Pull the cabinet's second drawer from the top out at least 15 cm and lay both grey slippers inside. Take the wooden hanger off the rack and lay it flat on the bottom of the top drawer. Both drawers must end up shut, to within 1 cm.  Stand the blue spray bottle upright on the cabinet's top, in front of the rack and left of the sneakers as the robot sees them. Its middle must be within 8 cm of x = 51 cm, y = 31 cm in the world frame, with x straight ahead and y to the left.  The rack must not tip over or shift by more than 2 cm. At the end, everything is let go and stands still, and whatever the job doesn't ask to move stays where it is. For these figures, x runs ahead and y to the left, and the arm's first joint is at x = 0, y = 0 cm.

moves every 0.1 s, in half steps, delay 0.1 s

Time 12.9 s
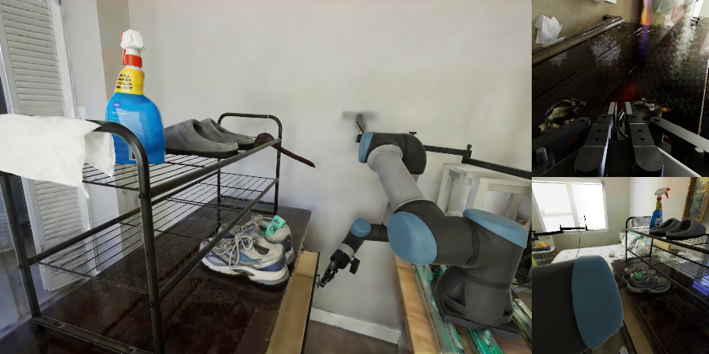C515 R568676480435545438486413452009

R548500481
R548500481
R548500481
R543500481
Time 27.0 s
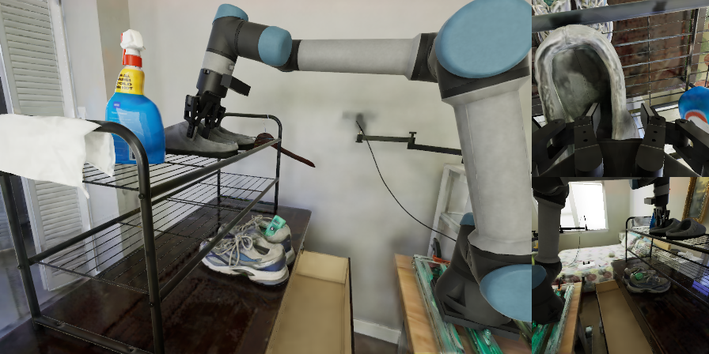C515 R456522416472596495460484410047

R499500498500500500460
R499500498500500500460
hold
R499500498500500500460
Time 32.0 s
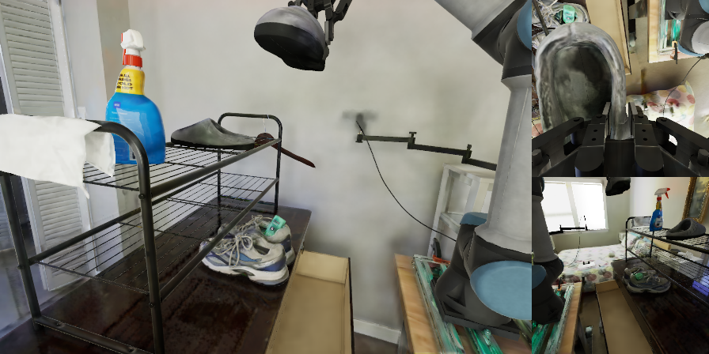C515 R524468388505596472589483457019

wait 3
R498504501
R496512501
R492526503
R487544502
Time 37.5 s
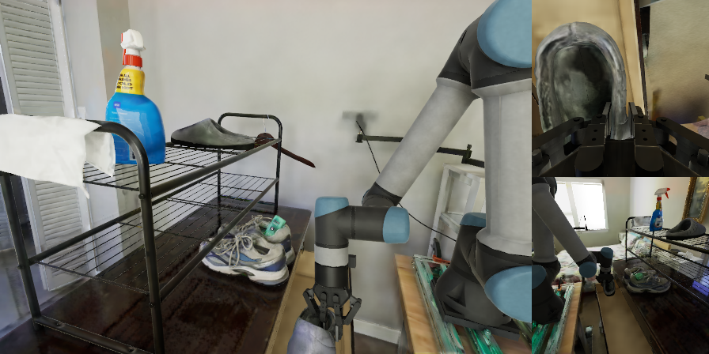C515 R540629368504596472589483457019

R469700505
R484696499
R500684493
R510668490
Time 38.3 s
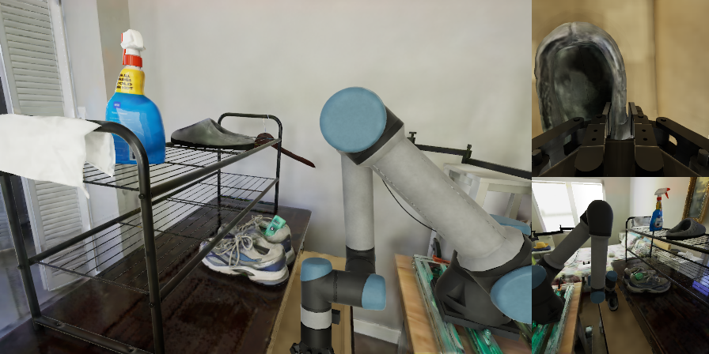C515 R539669367504596472589484457019

R508534497
R504520499
R502512499
R500508500
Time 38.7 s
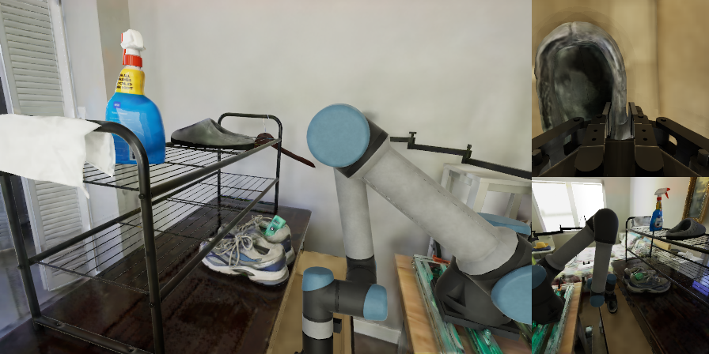C515 R540672366504596472589484457019

R500506500
R500504500
hold
hold
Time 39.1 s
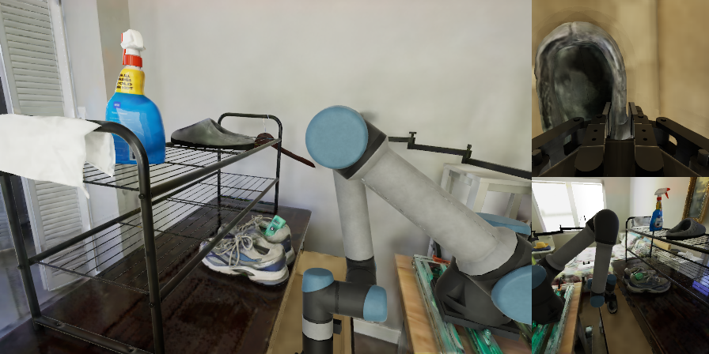C515 R540673366504596472589483457019

hold
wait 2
R500500500500500500520
R500500500500500500520
R500500500500500500520
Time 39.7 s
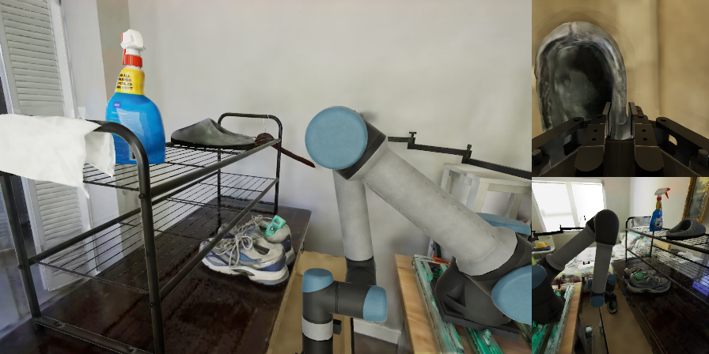C515 R540673366504596472589483457019

R500500500500500500520
R500500500500500500520
R500500500500500500505
hold
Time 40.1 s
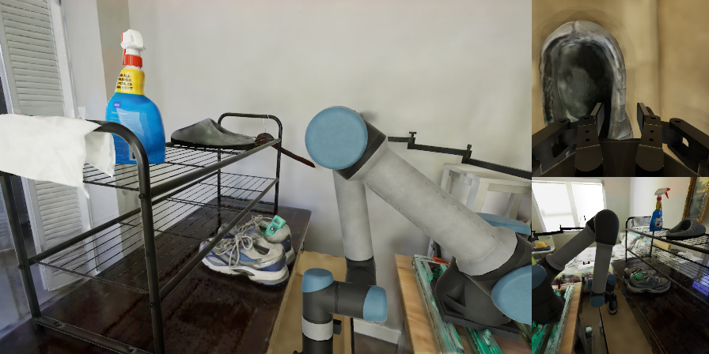C515 R540673366504596472589483457039

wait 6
R500450500
R500402500
R501358502500502503500
R500326503
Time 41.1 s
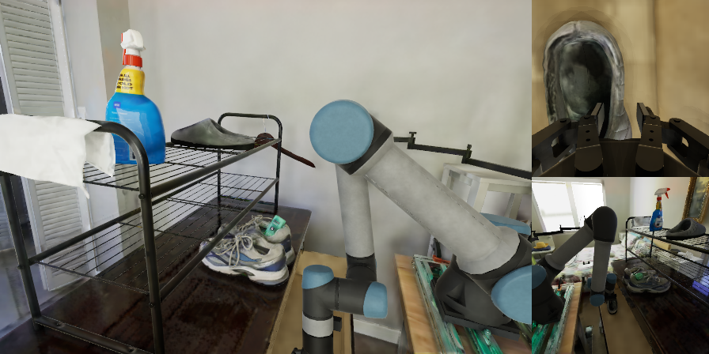C515 R539667366505596472589483457038

R501360502
R503352508500508503500
R502346513499514506500
R502330520499522508500
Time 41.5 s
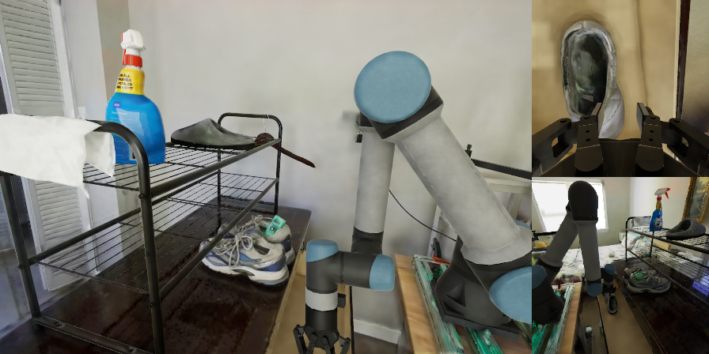C515 R539648367503596472588484456038

R501316529499530513500
R502356523498526511500
R503352528499530513500
R502348530498534514500
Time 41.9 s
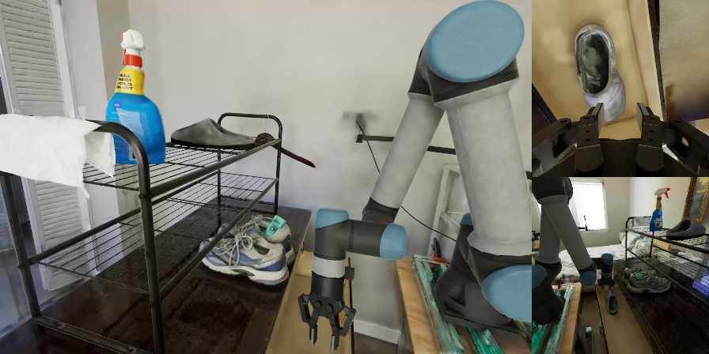C515 R539628370496596471584488447038

R500334537499540516505
R499320543497544517505
R498358536498536514506
R495356541498538514506
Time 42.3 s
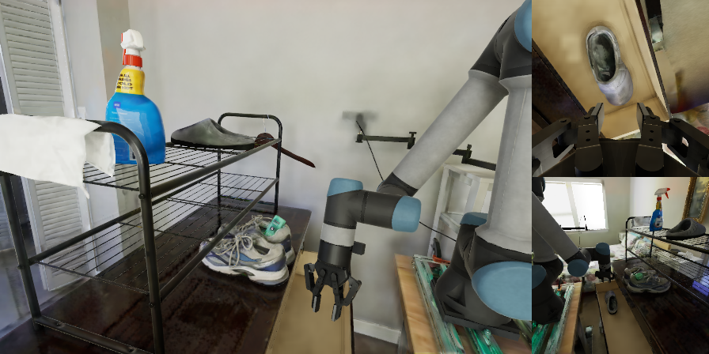C515 R539609374485595472575493434040

R488352545499538516500
R476340556497542517500
R466328566497546520500
R472364554499538516500
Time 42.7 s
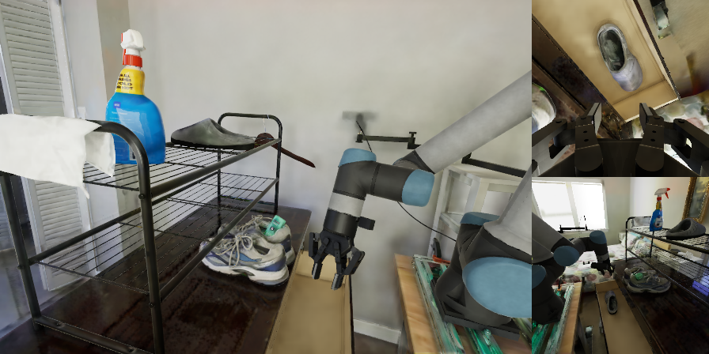C515 R537592379475594475564496424044

R463364561497540517500
R457362567497540517500
R444354579498544518500
R453384565499536516500
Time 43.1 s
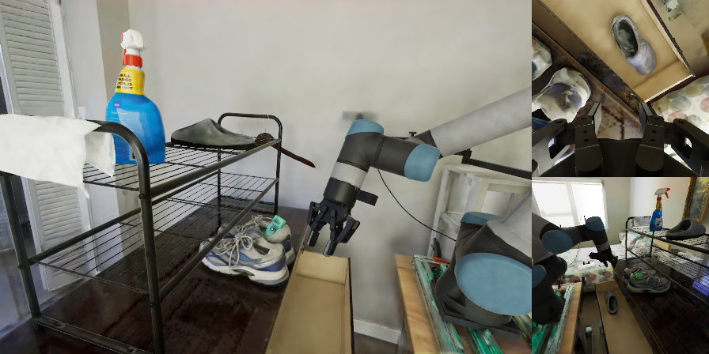C515 R532575387465591478551499414044

R445380571499538516500
R438376579499540516500
R428366588498544518500
R442392573498534514500
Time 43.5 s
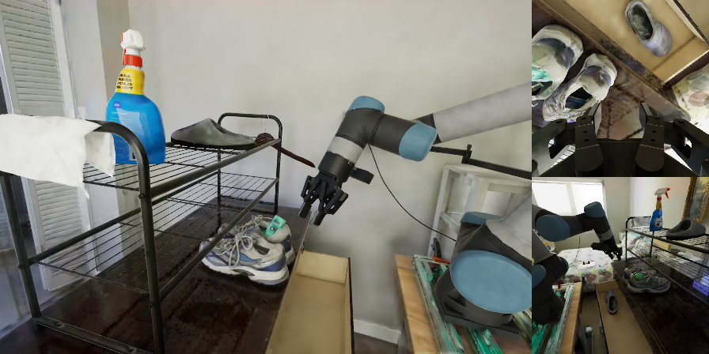C515 R526561395457589484537502407044

R438386579499538516500
R433382582497538517500
R426370592498544518505
R439394576498534514505
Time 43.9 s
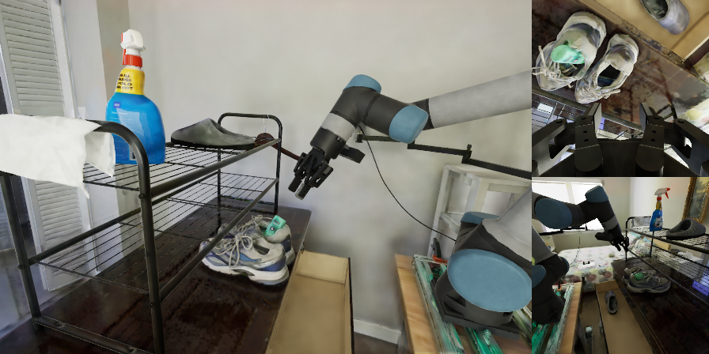C515 R518547405449586491521503402044

R435388581499536516505
R430384584499538516505
R419374592499540516500
R434398576499532513500
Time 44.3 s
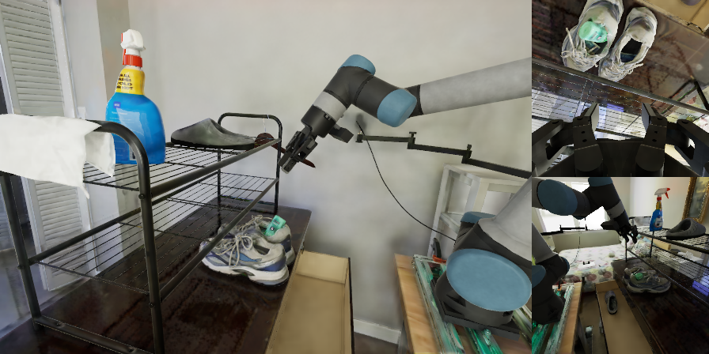C515 R510534414443582499506503400049

R426396579499532513500
R419394582499530513500
R405386590499530513500
R392380597498530514500
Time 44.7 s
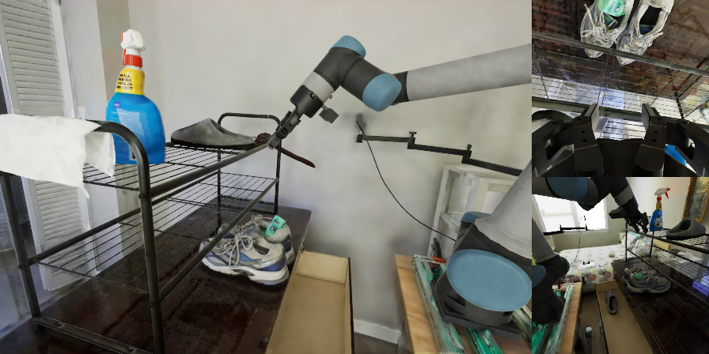C515 R500521424439579506493502400049

R413406577498522511500
R406408579499520508500
R400410581499518508500
R386402589499518508500
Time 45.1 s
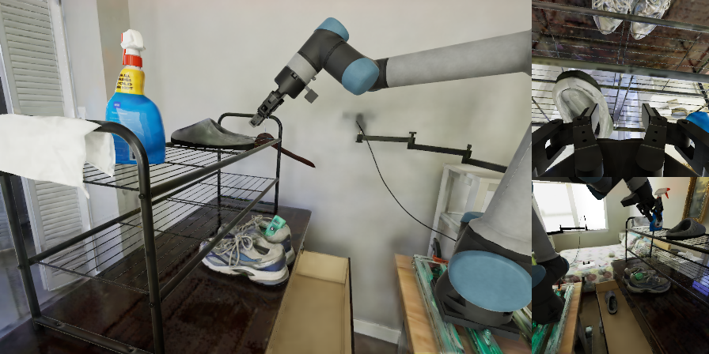C515 R489509434437577512483501401049

R377396595499520508500
R403420574499516506500
R431444552501510504500
R460468531500506503500
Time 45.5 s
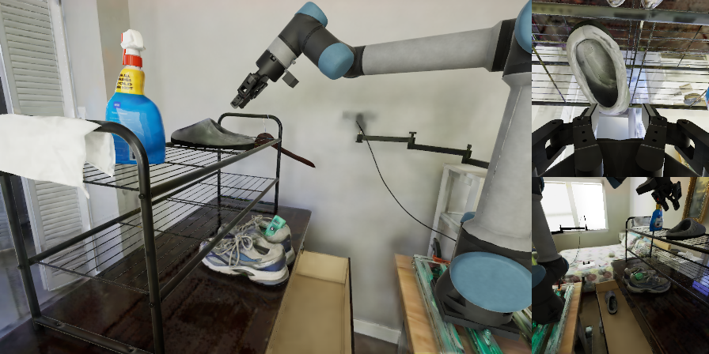C515 R476498444435575516476500403049

R480484514
R490492507
R495496503
hold
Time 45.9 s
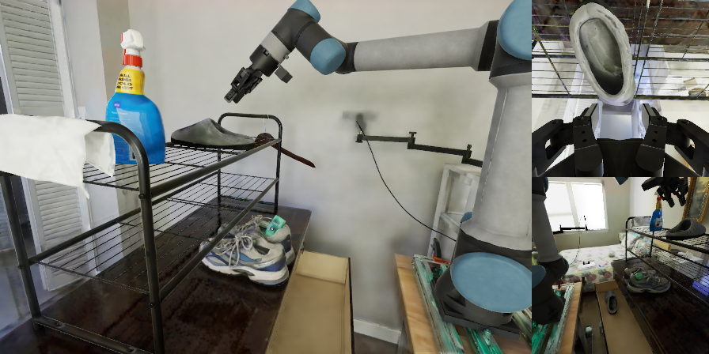C515 R473496446435574517475500403049

hold
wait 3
R498510501499498496500
R490528503495496486500
R476556505490490473500
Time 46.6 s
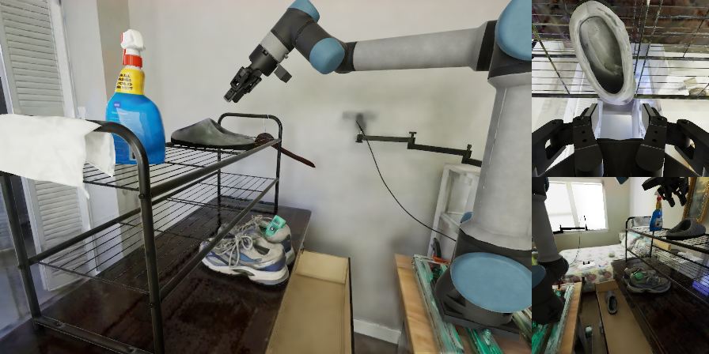C515 R473497446436575516475500403049

R466584504484486460500
R460608502479480446500
R460622496474476440500
R469624490473474438500
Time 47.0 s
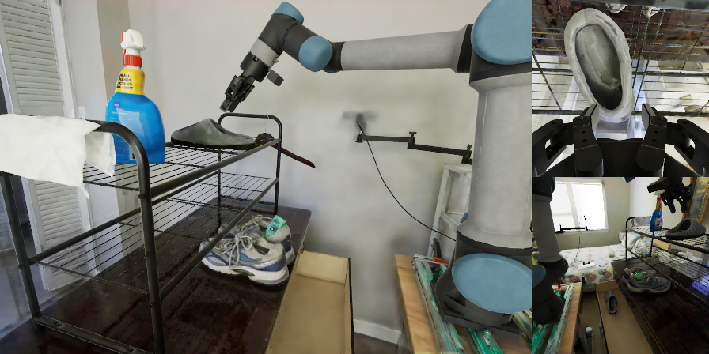C515 R469507447449586507481497402049

R477614485475476444500
R485590486481480457500
R492560489486486470500
R495536493493492483500
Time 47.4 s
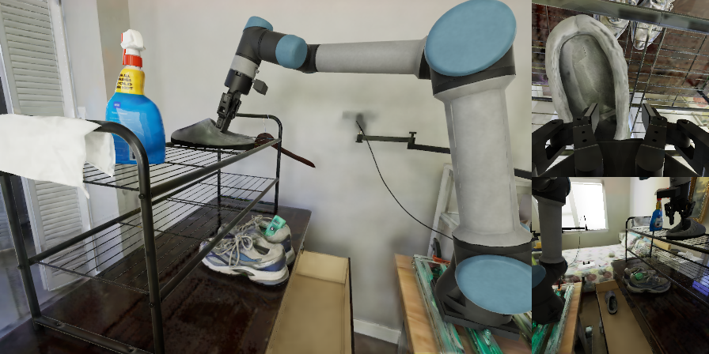C515 R466520445469595494488490401049

R498518497496496491500
R499508498
hold
hold
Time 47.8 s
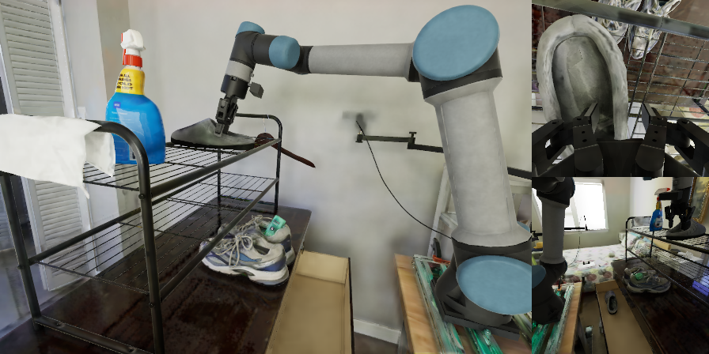C515 R466522445473596492490489401049

hold
hold
hold
hold
R500500500500500500460
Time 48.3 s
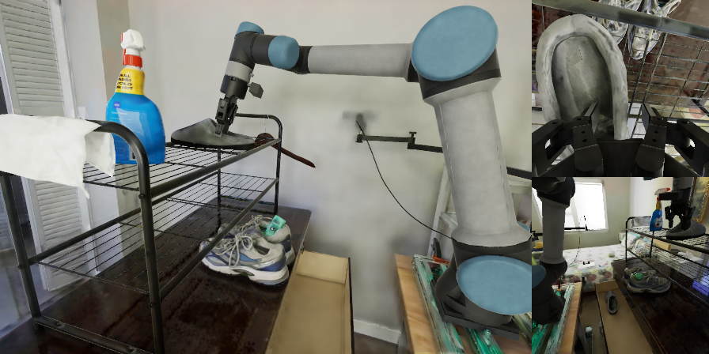C515 R466522445473596492490489401049

R500500500500500500460
R500500500500500500460
hold
R500500500500500500460
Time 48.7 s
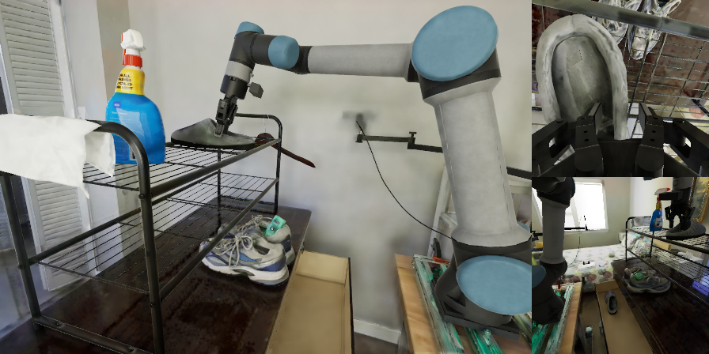C515 R466522445473596492490489401028

R500500500500500500472
R500500500500500500483
R500500500500500500483
R500500500500500500483
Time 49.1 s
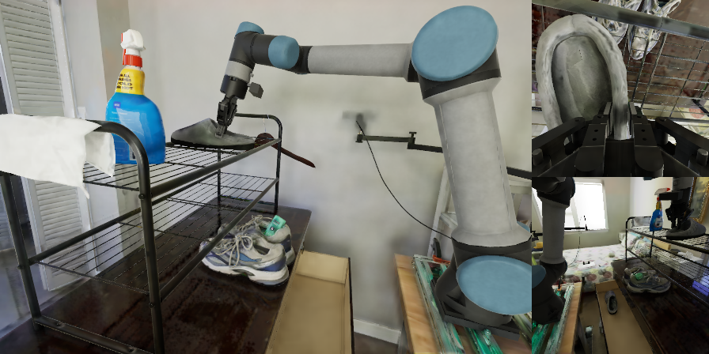C515 R466522445473596492490489401017

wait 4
R512458499
R520418498
R559396493500492500490
R593384490501484502490
R618386487501470502490
R634392485501458502490
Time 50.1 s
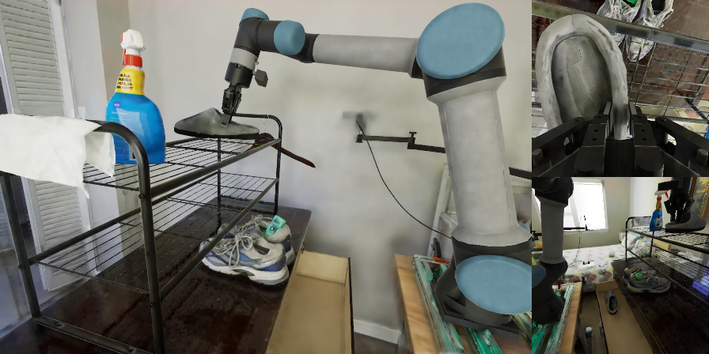C515 R473510444474596491494489401017

R643398484501448502490
R645402483500442500490
R646404481500438500490
R646404481498438501490
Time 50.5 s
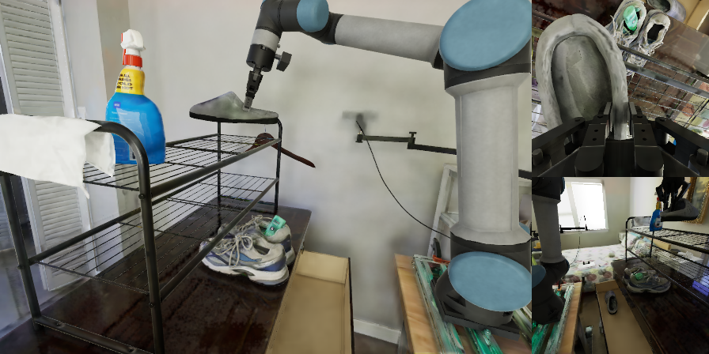C515 R490499442477596486516489402017

R646404481500438503490
R648404480500438503490
R648404480500436503490
R648404480501436502490
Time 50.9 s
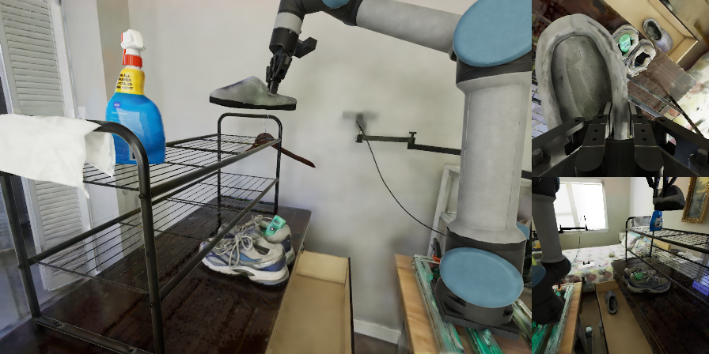C515 R507488440481596479541489410017

R648404480501436502490
R648404480501436502490
R613426486500452500490
R578448489500468500490
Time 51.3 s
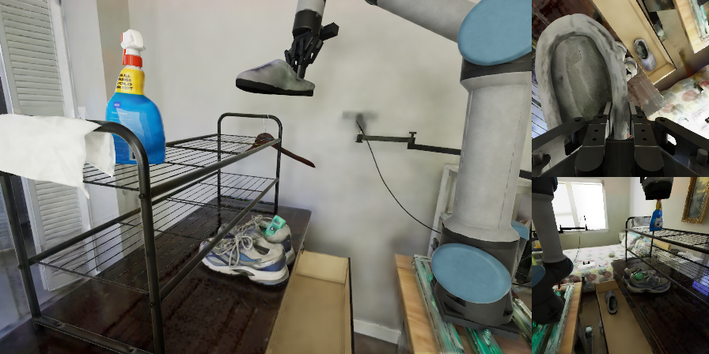C515 R524477438487596475564489424017

R546468492500482500490
R524482495500492500490
R513490498
R509492499
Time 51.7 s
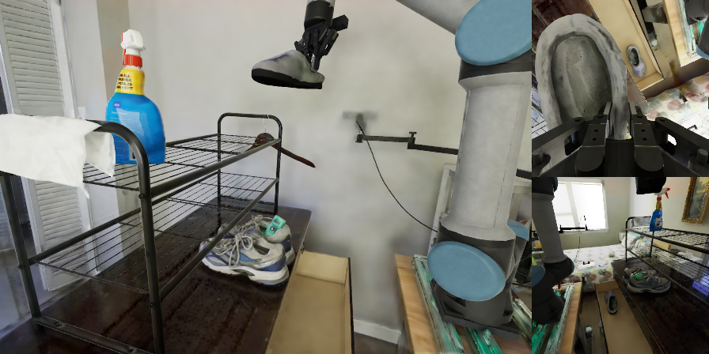C515 R529474437489596474569488429017

R507494500
R504496499
hold
hold
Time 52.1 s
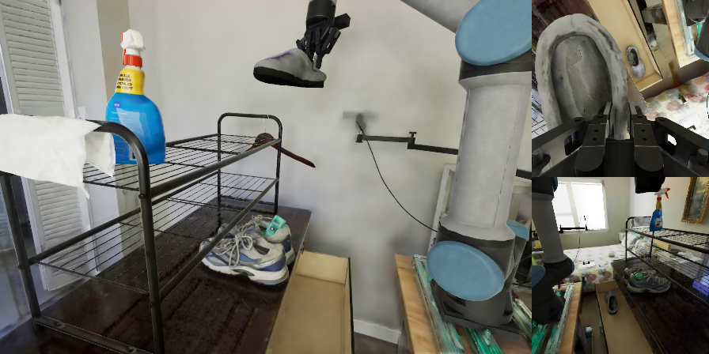C515 R530473437489596474569489429017

hold
hold
R497502500
R497502500
R497504500
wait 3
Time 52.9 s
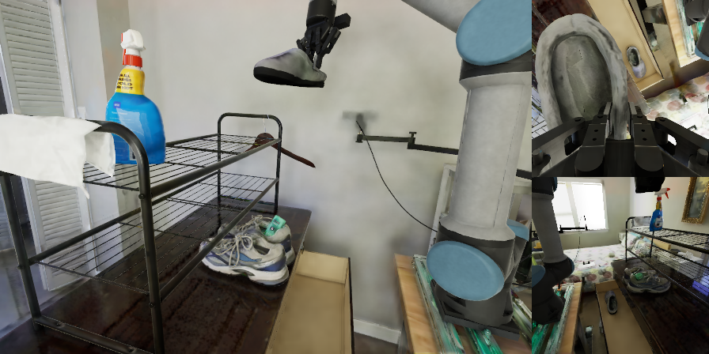C515 R529473437489596474569489429017

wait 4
R501504504
R504518517501498502490
R510540535503494500490
R518570556503490500490
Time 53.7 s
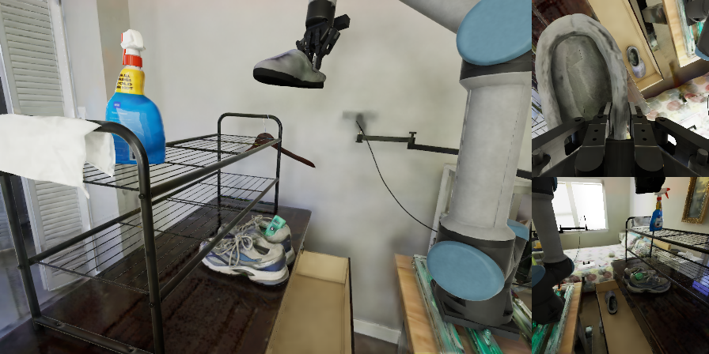C515 R529475437489596474570489429017

R529602578504486499490
R542634593504480499490
R557666604504476499490
R575694609504474499490
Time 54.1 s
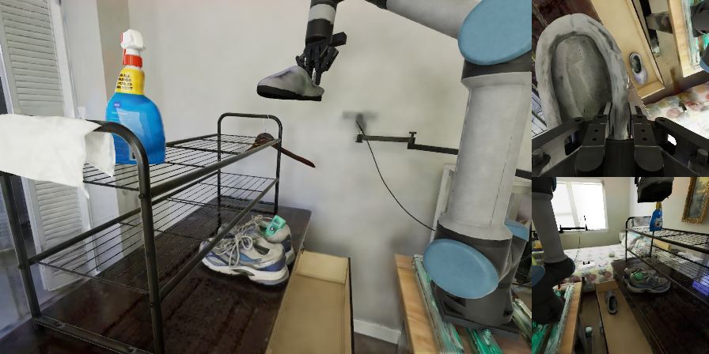C515 R532488447491596475574490434017

R592720604504470499490
R577674577504478499490
R592690567503476498490
R606704555502474499490
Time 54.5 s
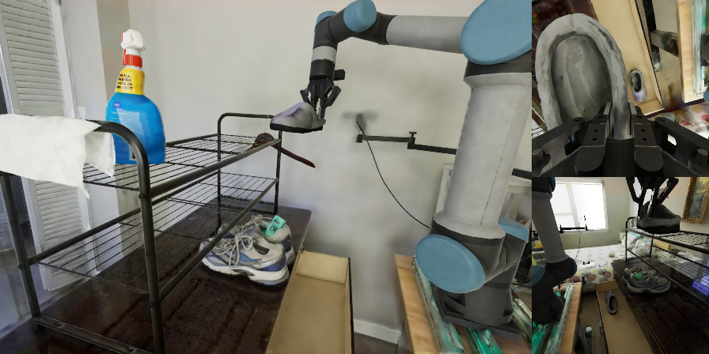C515 R542511458494597475581491442017

R626732543502470499490
R604688529502476499490
R615700514499474498490
R623706493499474498490
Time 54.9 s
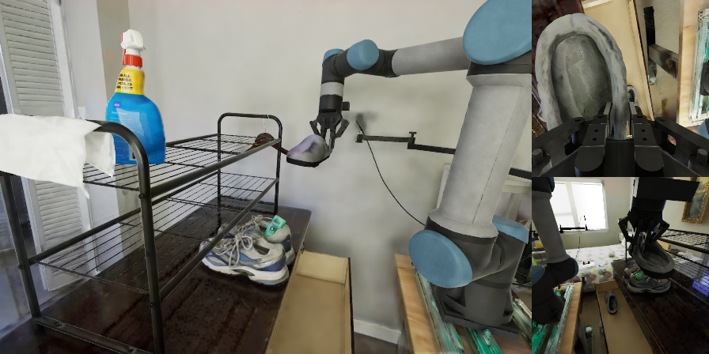C515 R554536463497597475587491452017

R635722475497470500490
R610676475499476498490
R611676460497476500490
R608670445497476500490
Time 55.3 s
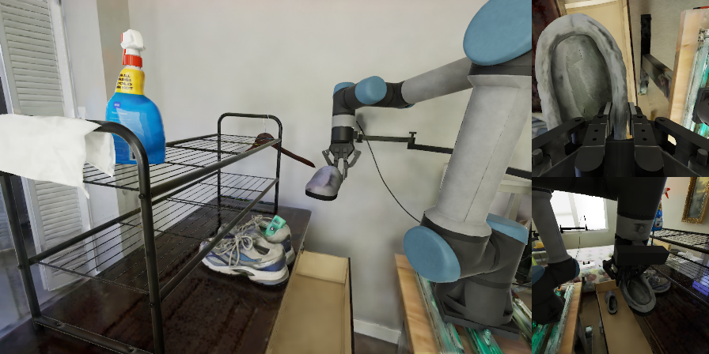C515 R568560461500597474592490462017

R609670432497476500490
R606662424496478501490
R593644424496480501490
R576618431496484501490
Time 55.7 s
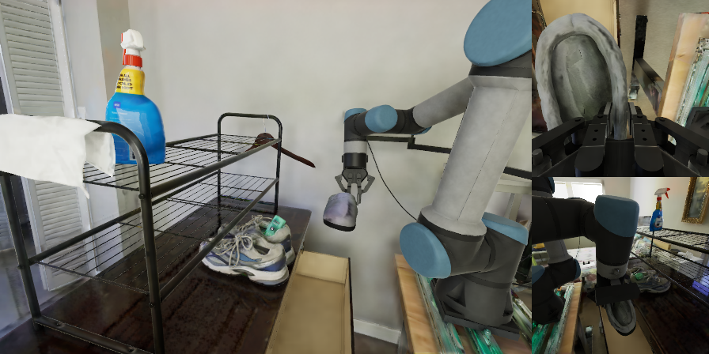C515 R581580453503596473595489471017

R557586445497488500490
R536554464498492501490
R522530479
R513514491
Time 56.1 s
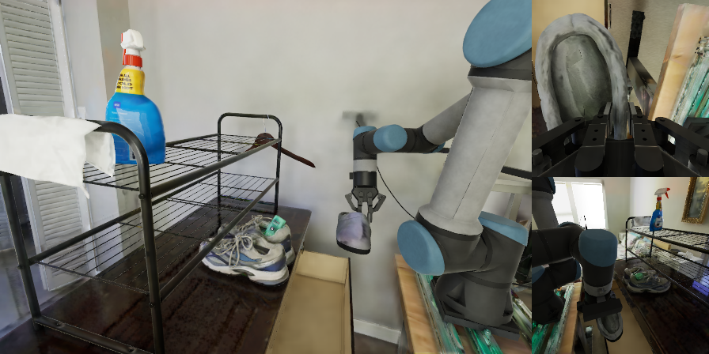C515 R587590446504596472597489476017

R508506497
R506502501
R504500502
hold
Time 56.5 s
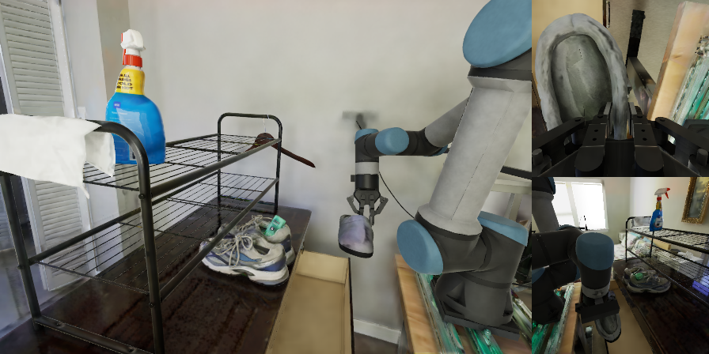C515 R588591446503596472597490477017

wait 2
R498504504
R490520517
R480546534
R466580552
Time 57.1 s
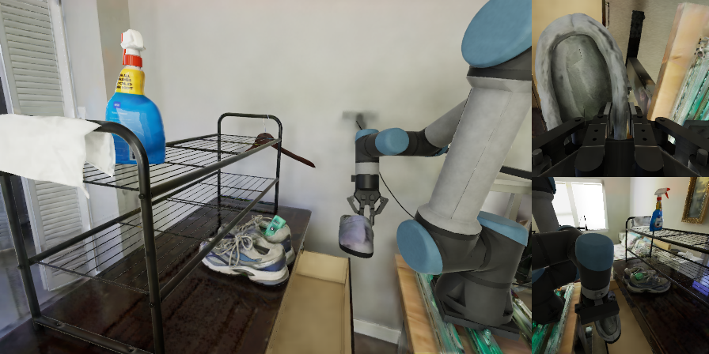C515 R588592447503596472597490476017

R452616566
R439652576
R427686574
R422716563
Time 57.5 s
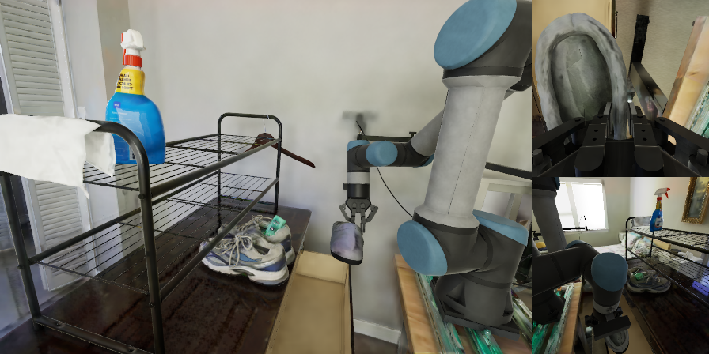C515 R582606455504596472597490476017

R419742545
R437692528
R440702509
R444706491
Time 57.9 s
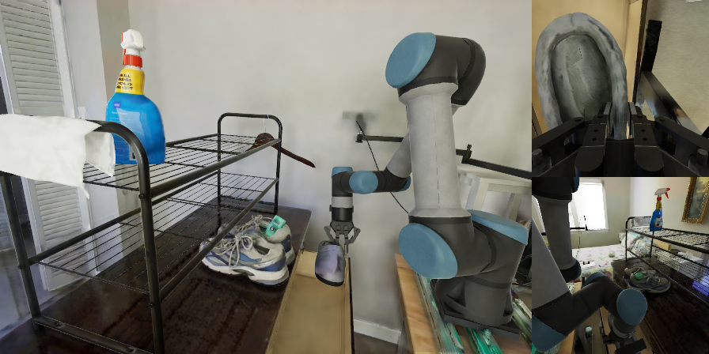C515 R574631461504596472597490476017

R447720474
R451720459
R458706449
R469674446
